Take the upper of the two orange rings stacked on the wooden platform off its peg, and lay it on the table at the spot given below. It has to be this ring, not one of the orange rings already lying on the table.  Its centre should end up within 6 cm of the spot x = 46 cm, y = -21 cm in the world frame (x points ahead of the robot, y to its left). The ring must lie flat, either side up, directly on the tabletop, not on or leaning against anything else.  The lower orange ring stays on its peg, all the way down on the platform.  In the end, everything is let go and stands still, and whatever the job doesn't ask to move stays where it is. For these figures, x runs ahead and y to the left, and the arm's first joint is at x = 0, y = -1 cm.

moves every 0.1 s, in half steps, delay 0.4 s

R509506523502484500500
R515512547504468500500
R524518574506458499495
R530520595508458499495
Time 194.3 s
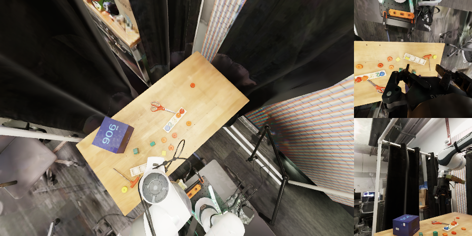C577 R470679215483597486428478435082e562602136

R527520600508460497500
R525520602508460497500
R525520604508460497500
R523520600508462497500
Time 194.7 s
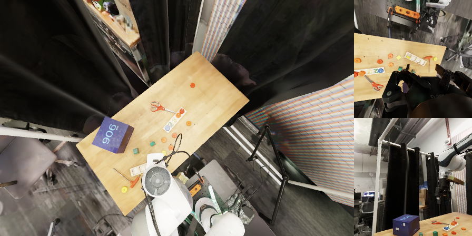C577 R473682221485598485439479424077e560601139

R525522602508462497495
R527522604508460497495
R527522602508462497500
R528522606508462497500
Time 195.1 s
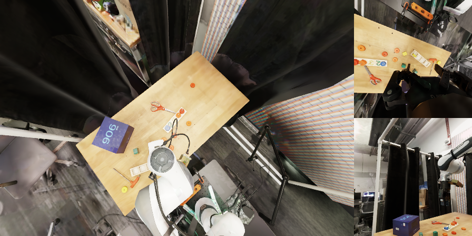C577 R478685234487598485455481413077e555600147

R530524607508460497500
R527524604508462497500
R530526605510460497495
R530528605510460497495
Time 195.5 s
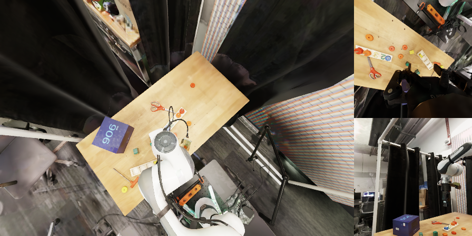C577 R482689246490598485472483406072e550600155

R529528601510462497500
R529530603508462497500
R530532605508460497500
R529530601508462497500
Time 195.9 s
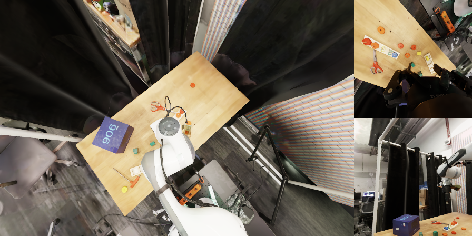C577 R486693259492599487490486401067e544601163

R527534604508460497495
R527536604508460497495
R525536600508462499500
R525540600508462499500
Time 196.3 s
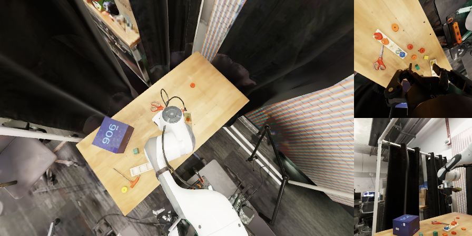C577 R490698272495599488509489401067e539603171

R523542598508460499500
R520542594508462501500
R520548592506462501495
R518552593506462501495
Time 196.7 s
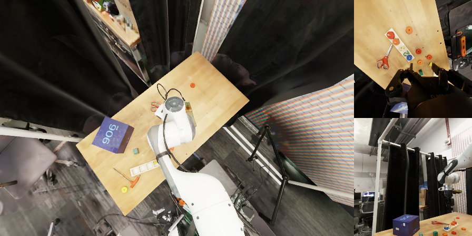C577 R495703284498600491527492404062e534607179

R516554589506464501500
R511560581506464503500
R506560572504466504500
R503556560504468504500
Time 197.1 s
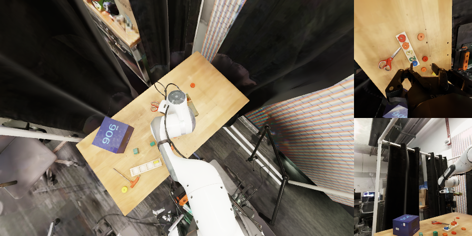C577 R499710295500600494545494411057e530611188

R500548552504474504500
R496534541505480506500
R493528531505482506500
R492524523503482506500
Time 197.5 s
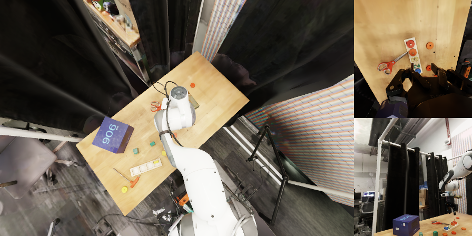C577 R502719305502600496559496420057e528617195

R492522517503482506500
R492520515502484504500
R492520515504484504500
R494520515504484504500
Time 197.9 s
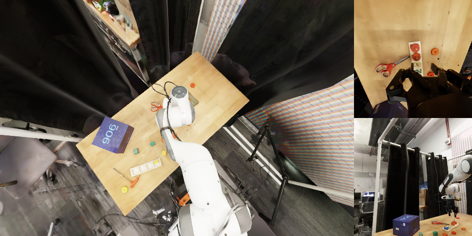C577 R503724308502600498567497426057e527620199

R495522513504484504500
R497518510502488504500
R499512506502492504500
R498508504
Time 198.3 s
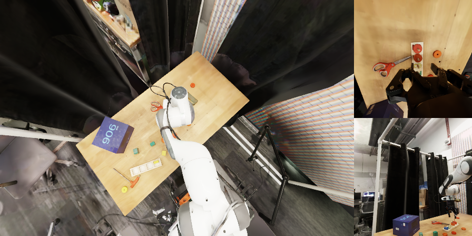C577 R503727310502600499572498431057e527621200

R496504504
R496502502
R496502502
R498502502
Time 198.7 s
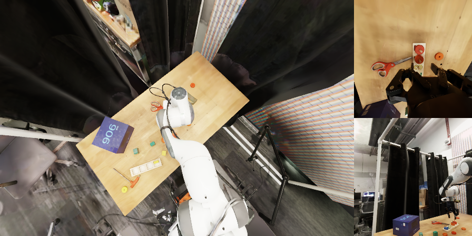C577 R503729310502600499575498434057e526622201

hold
hold
hold
R498500496
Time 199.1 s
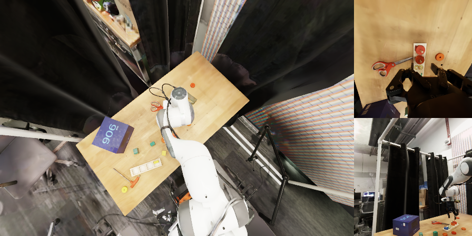C577 R502729311501600500576499435057e527622201

hold
hold
hold
hold
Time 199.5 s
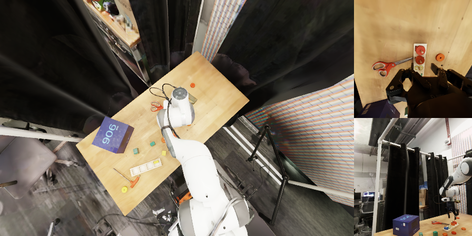C577 R502729311500600500576500435057e527622201

R500516500
R500530500
R502540500
R502534502
R500534504
R501528506
R499526506
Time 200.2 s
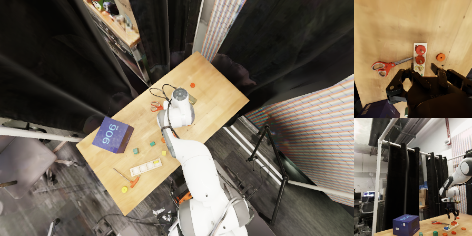C577 R502732310500600500576500435057e527622202

R501526506
R501526506
R501526506
R501524506
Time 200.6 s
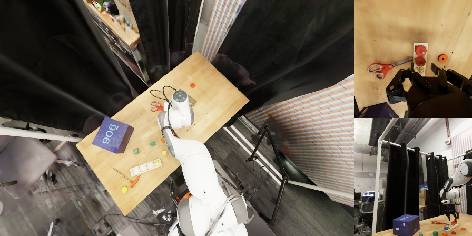C577 R502736310500600500576500435057e526623203

R499518506
R499512506
R499508506
R501504506
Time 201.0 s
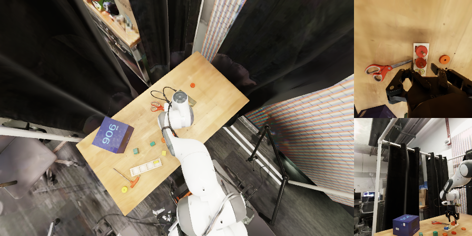C577 R503739310500600500576500435057e526624204

R501504506
R501504506
R498504504
R498502504
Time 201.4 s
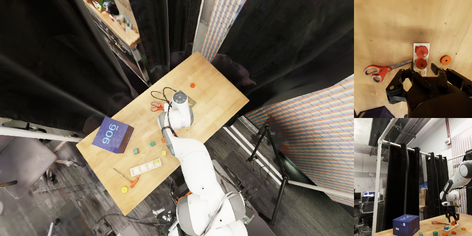C577 R503740310500600500576500435057e526625204

R498500504
R498498504
R498498504
hold
hold
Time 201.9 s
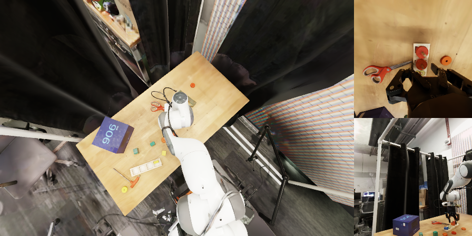C577 R503741310500600500576500435057e526625204

hold
hold
hold
R502500498498500500460
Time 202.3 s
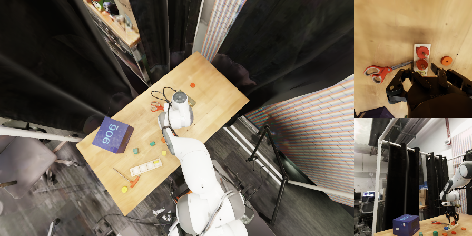C577 R502740311500600501576500435057e526625205

R502500498498500500460
R500500498498500500460
R500500498498500500460
R500500496498500500464
R500500496498500500464
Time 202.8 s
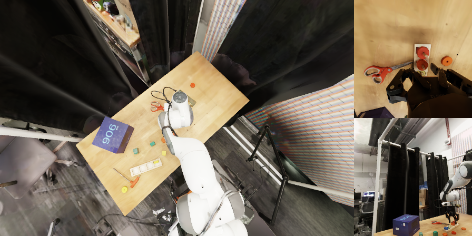C577 R503740311500600501576500435045e526625205

R500500498500500500464
hold
hold
hold
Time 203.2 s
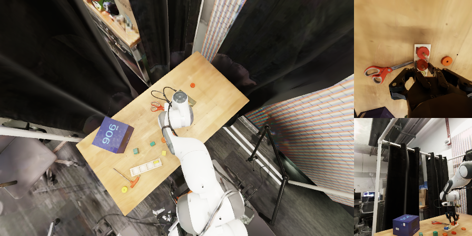C577 R502740311500600500576500435037e526625205

hold
R500490498
R500482498
R500466498
R502450498
R502436496
R504426496
R507424493
R509426493
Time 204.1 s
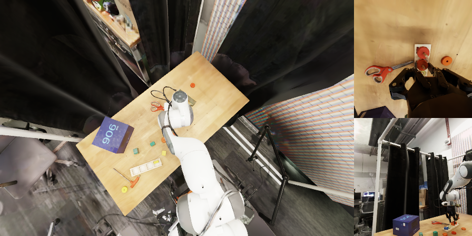C577 R502739312500600500576500435037e526625204

R511446493
R511466493
R513482495499502494490
R513492495499502494490
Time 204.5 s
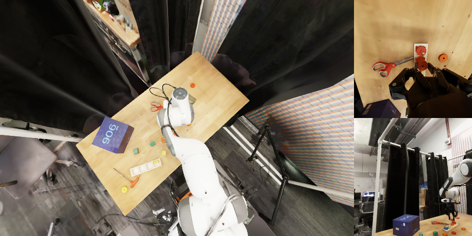C577 R501730312498600500576502435037e527623203

R514494496499502494490
R514492498501502494490
R514492498501502494490
R510492499
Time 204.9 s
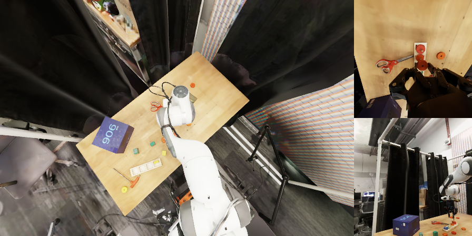C577 R501726311497600499576502435037e528621201

R506494497
R502496496
R500498496
hold
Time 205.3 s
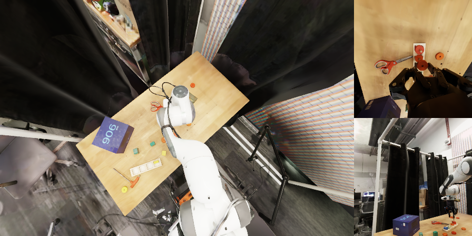C577 R502726311500600500576500435037e528621201

R500502496
R500502496
R500502496
R500502496
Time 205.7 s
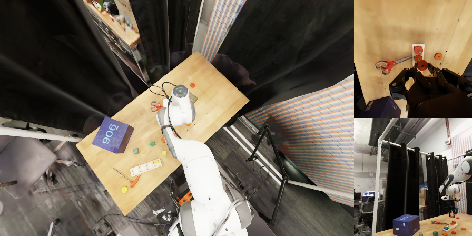C577 R503725311500600500576500435037e528621201

hold
hold
hold
hold
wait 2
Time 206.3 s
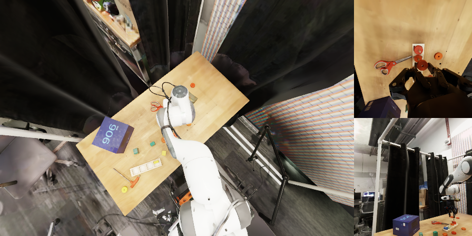C577 R502725311500600500576499435037e528621201

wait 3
R514498480
R529494457
R543492435
R552490420
R555488412
R541490429
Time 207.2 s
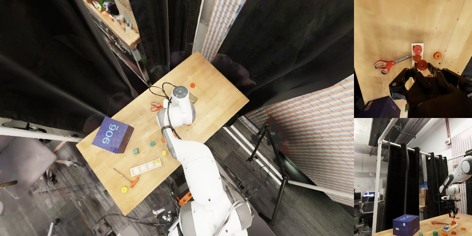C577 R504726309501600499575499434037e529619199

R541496429
R543502429504496502490
R550508422504494502490
R540506439504494502490
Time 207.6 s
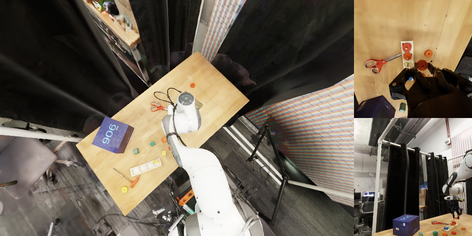C577 R511725298501600498575498433037e533613192

R538514440504494502490
R538522442504496502490
R545532437504496502490
R537524454504496502490
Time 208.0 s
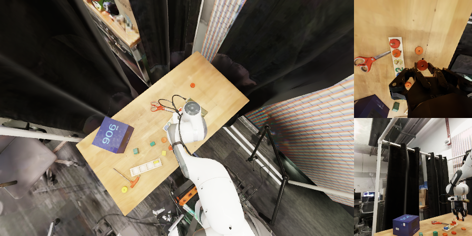C577 R518726288501600498575498433037e537608184

R531534467504496502490
R522538480504496502490
R519544488504496502490
R517544494504496502490
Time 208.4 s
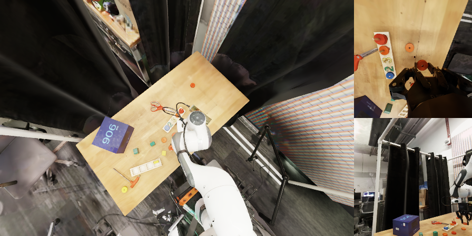C577 R523731278501600498575498433037e540606179

R516540500504496502490
R513530509
R509528513
R506524519
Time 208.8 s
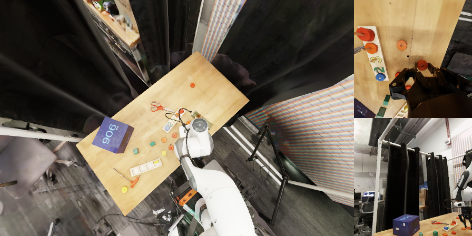C577 R525737273501600498575498434037e541605178

R506522521
R504524522
R502524522
R502524522
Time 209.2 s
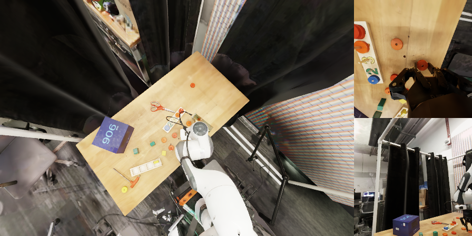C577 R526742271502600499575498434037e540605179

R500518522
R500512522
R500508522
R498504522
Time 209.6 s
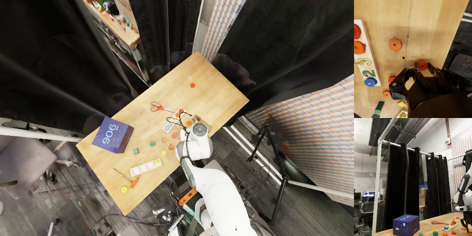C577 R527744271502600499576498435037e540606180

R500504520
R498502516
R495500513
R495500509
